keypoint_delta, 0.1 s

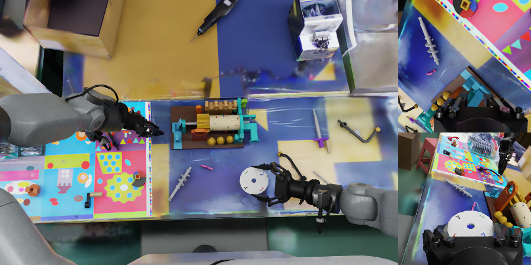R 162 1040 134, -79 56 24, 4 -36 93, 84. L -126 1042 292, 55 83 3, -62 39 69, 31. Camera 1135, 0 96 26, 100 0 0

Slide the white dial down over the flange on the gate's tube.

R498487513509493547495506464 L496497501495503499509494507
